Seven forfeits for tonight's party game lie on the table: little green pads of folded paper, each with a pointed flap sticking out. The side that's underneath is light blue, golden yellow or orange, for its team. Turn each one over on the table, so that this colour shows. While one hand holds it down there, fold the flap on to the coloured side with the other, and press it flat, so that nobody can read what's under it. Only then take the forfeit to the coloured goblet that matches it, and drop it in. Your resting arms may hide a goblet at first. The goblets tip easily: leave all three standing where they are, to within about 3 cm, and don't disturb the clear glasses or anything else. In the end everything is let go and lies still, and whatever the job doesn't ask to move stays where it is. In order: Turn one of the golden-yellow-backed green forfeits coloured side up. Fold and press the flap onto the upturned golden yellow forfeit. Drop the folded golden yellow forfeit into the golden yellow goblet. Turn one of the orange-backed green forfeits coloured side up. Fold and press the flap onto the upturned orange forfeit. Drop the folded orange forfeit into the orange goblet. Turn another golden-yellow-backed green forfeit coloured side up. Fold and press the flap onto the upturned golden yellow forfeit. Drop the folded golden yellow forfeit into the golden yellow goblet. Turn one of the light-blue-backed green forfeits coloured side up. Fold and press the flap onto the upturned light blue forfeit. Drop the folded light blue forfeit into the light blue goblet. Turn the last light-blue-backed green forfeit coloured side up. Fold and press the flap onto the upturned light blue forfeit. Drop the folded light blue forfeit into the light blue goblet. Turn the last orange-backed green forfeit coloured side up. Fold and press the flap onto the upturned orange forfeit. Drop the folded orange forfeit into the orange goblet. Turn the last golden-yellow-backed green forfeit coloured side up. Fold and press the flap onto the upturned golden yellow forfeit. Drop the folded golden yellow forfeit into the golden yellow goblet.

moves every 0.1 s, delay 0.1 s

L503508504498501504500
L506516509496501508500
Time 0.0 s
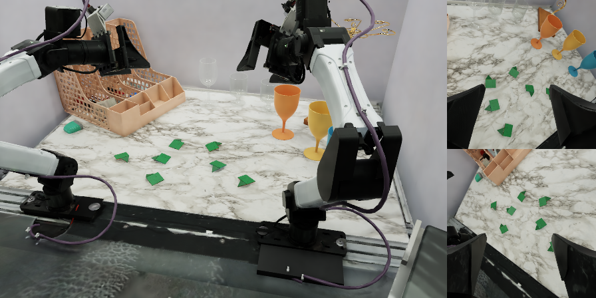C534 R519590460453539579585543529089 L444596484571522567569457442088

L508530511489504518491
L508538510483507527492
L507535509479509534485
L505532507476510538490
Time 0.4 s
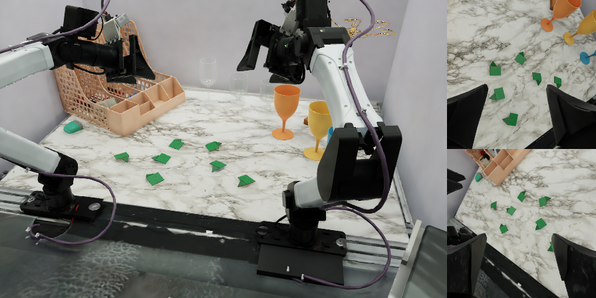C534 R519590460453539579585543529089 L447606488567544560574460446079

L504532506474509540486
L501532503472508541492
L500534502471507541492
L498536500469505541500
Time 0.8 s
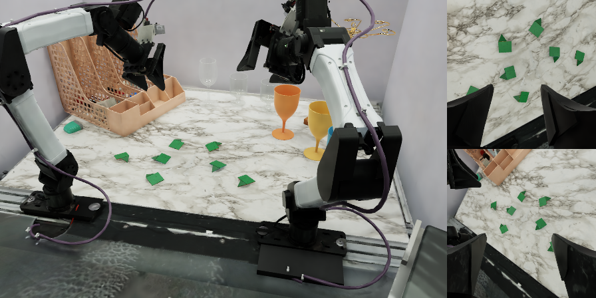C534 R519590460453539579585543529089 L453616494549579537582474449064

L499542501468503540500
L500544501468502539500
L504553506471501534500
L508560509474500530500
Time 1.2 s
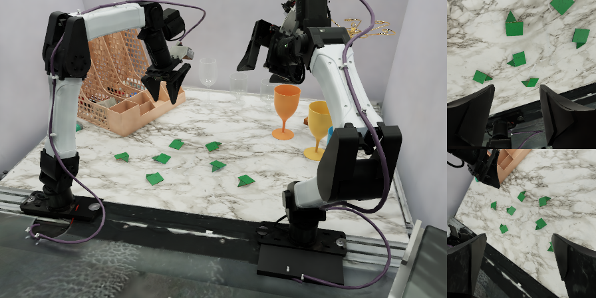C534 R519590460453539579585543529089 L459631501518598509587489452062

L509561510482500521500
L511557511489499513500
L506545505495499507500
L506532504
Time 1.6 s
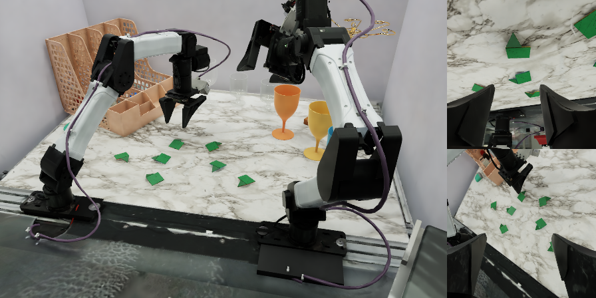C534 R519590460453539579585543529089 L463655506498599489588497452062

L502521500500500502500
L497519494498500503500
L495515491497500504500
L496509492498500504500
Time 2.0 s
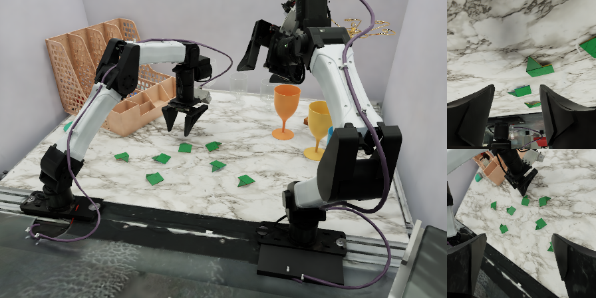C534 R519590460453539579585543529089 L464662507497599488588497453062

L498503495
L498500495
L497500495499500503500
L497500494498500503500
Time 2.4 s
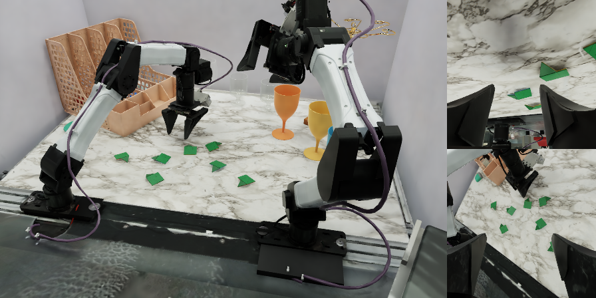C534 R519590460453539579585543529089 L464663507497599488588498453062

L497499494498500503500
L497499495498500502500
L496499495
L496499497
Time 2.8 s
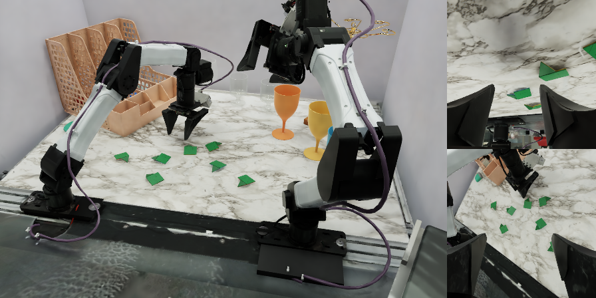C534 R519590460453539579585543529089 L464663506495599488588499452062

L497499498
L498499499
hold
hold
